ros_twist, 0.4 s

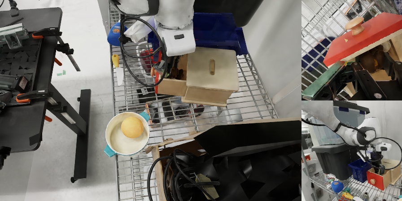R 748 -65 72, 7 -1 -100, 63 78 3, 41. Camera 658 -428 584, 3 45 -89, 100 -6 0

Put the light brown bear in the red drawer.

twist: {linear: {x: 0.001, y: -0.002, z: 0.002}, angular: {x: 0.00, y: 0.00, z: 0.00}}
gripper: {position: 0.001}
